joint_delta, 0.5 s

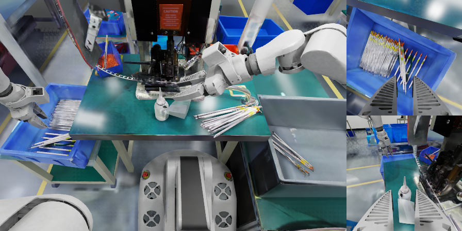R joints -15 -57 -52 -123 76 -59 24, 482 56 178, 20 76 -61, 97 -25 0, 57. L joints -53 77 159 -73 -18 8 -61, 484 631 -18, 16 7 -98, -93 -33 -18, 40. Camera 23 76 660, 59 0 -81, 0 -100 0

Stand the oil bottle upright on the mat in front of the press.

done
